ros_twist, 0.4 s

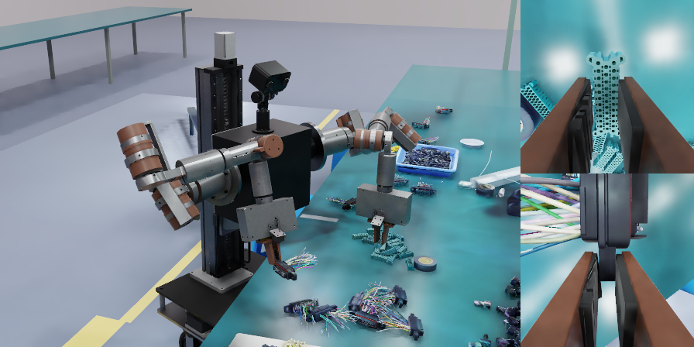R 475 -369 116, 32 -8 -94, -25 -97 0, 8. L 568 -30 89, 0 0 -100, -97 -23 0, 13. Base. Camera 1442 -1399 861, -66 67 -34, 71 70 0

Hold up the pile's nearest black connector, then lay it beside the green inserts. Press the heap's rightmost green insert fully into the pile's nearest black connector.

right_twist: {linear: {x: 0.004, y: 0.009, z: 0.025}, angular: {x: -0.57, y: 0.10, z: 1.63}}
right_gripper: {position: 0.000}
left_twist: {linear: {x: 0.003, y: -0.002, z: 0.017}, angular: {x: -0.01, y: -0.01, z: 0.01}}
left_gripper: {position: 0.000}
cmd_vel: {linear: {x: 0.000, y: 0.000}, angular: {z: 0.000}}
